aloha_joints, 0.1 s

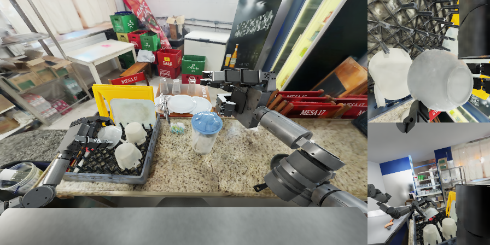R joints 148 -93 21 117 -14 -99 -29, 386 -85 530, -11 98 16, -54 -19 82, 162, tips -100 3 163, -213 -171 120, -193 -197 120, -51 -80 42, -35 -101 41. L joints -85 -28 -52 118 82 -53 25, 423 395 217, 26 -58 -77, 84 52 -11, 83, tips -105 34 154, -151 135 142, -128 155 144, -47 84 40, -28 103 41. Torso joints 60. Base. Camera 35 1 744, 68 -1 -73, 0 -100 1
[-1.485, -0.489, -0.902, 2.062, 1.435, -0.925, 0.439, 0.49, -0.105, 0.034, 0.154, -0.151, 0.135, 0.142, -0.128, 0.155, 0.144, -0.047, 0.084, 0.040, -0.028, 0.103, 0.041, 2.578, -1.628, 0.365, 2.046, -0.252, -1.720, -0.501, 1.00, -0.100, 0.003, 0.163, -0.213, -0.171, 0.120, -0.193, -0.197, 0.120, -0.051, -0.080, 0.042, -0.035, -0.101, 0.041, 0.060, 0.000, 0.000, 0.000]

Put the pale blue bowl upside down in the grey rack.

[-1.377, -0.319, -0.988, 2.070, 1.444, -0.878, 0.452, 0.44, -0.105, 0.034, 0.154, -0.151, 0.135, 0.142, -0.128, 0.155, 0.145, -0.047, 0.084, 0.040, -0.029, 0.104, 0.040, 2.578, -1.628, 0.366, 2.046, -0.252, -1.720, -0.501, 1.00, -0.101, 0.003, 0.163, -0.213, -0.171, 0.120, -0.193, -0.198, 0.120, -0.051, -0.080, 0.042, -0.035, -0.101, 0.041, 0.060, 0.000, 0.000, 0.000]
